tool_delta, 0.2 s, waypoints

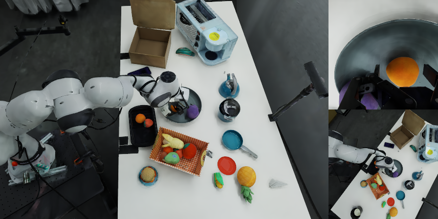R 73 1099 587, 15 99 7, -56 3 83, 85. Camera 1122, 1 89 46, 100 -1 0

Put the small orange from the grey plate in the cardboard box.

R499500500500499501501
